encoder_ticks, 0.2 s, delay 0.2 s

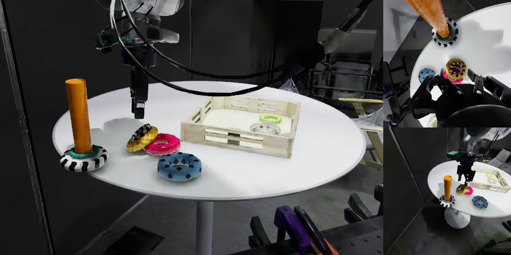R joints 26 39 -7 -96 18 127 104, 596 259 93, -16 12 -98, 98 -6 -17, 74. Camera -159 380 366, 88 -30 -38, -32 -95 1
2349,2494,1972,955,2257,3497,3231,74

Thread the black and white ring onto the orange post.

2359,2520,1960,990,2240,3484,3258,74
